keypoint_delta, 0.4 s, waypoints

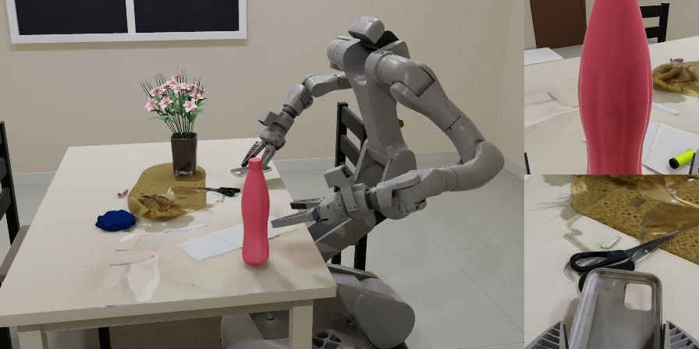R -39 745 2124, -55 69 -47, -65 0 76, 72. L 60 649 1474, -86 34 39, 41 0 91, 119. Camera 811, 0 34 94, 100 0 0

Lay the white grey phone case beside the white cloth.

R446455457493499519537500448 L500500499504502506497500499
